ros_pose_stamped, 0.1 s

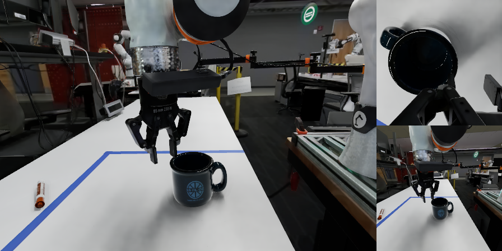R 471 56 124, 0 -2 -100, 76 65 -1, 44. Camera 368 443 311, 11 -95 -29, -99 -11 -4
pose: {position: {x: 0.4706, y: 0.0556, z: 0.1244}, orientation: {x: 0.417, y: 0.909, z: -0.008, w: 0.004}}
gripper: {position: 0.0443}

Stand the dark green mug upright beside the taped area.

pose: {position: {x: 0.4556, y: 0.0537, z: 0.1349}, orientation: {x: 0.413, y: 0.911, z: -0.002, w: 0.005}}
